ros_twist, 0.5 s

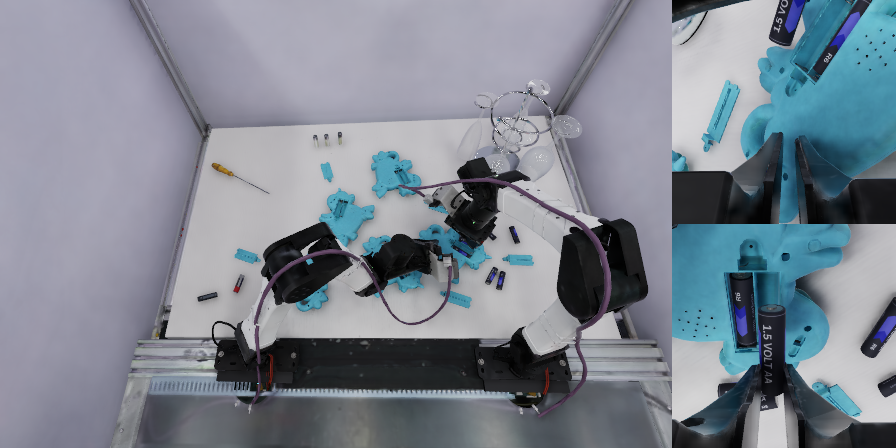R 281 -221 69, 11 10 -99, 80 -60 3, 13. L 283 -134 46, 45 -84 -30, -72 -14 -69, 8. Camera -152 50 934, 48 8 -87, 4 -100 -6

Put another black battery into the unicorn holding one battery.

right_twist: {linear: {x: -0.007, y: -0.001, z: -0.036}, angular: {x: -0.04, y: 0.11, z: 0.00}}
right_gripper: {position: 0.000}
left_twist: {linear: {x: 0.000, y: 0.000, z: 0.000}, angular: {x: 0.00, y: 0.00, z: 0.00}}
left_gripper: {position: 0.009}
